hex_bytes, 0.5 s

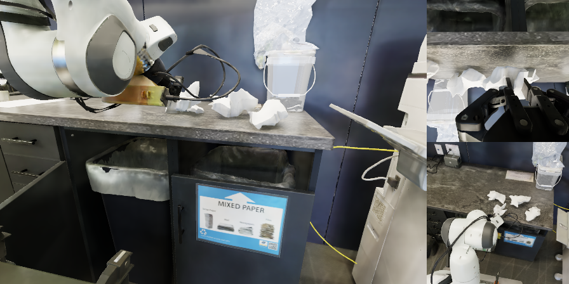R -120 62 600, 21 54 81, -97 -1 25, 24. Camera 151, 1 31 95, 100 -2 0

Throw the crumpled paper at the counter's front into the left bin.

7FF801809800800800FEB
